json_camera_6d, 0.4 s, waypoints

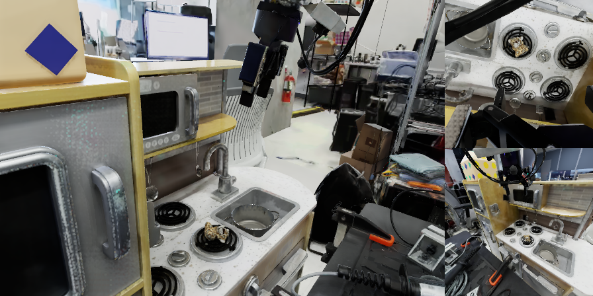R 59 -86 525, -21 87 44, -43 32 -84, 84. Camera 485, 5 -93 -36
{"arm": {"position": [0.059, -0.086, 0.525], "rotation": [0.878, 0.366, -0.308, -0.429, 0.320, -0.844], "gripper": 0.084}}

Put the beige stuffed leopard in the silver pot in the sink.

{"arm": {"position": [0.017, 0.061, 0.627], "rotation": [0.983, 0.181, 0.007, -0.071, 0.423, -0.904], "gripper": 0.084}}
